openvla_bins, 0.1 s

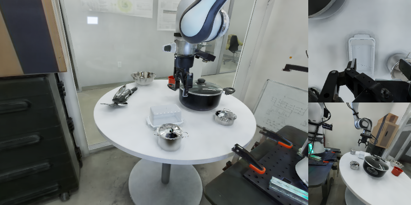R 117 -44 676, 0 89 46, 24 44 -86, 81. Camera 431, 2 -89 -45

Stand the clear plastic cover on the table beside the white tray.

127 129 129 128 128 128 253
